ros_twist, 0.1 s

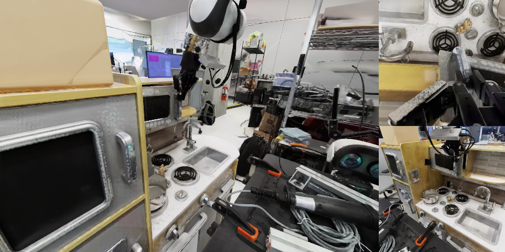R 653 -31 432, 28 5 -96, -12 99 1, 19. Camera 232 406 544, 60 -71 -36, -75 -66 5

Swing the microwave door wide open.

twist: {linear: {x: -0.126, y: 0.054, z: 0.000}, angular: {x: -0.02, y: 0.00, z: -0.50}}
gripper: {position: 0.000}
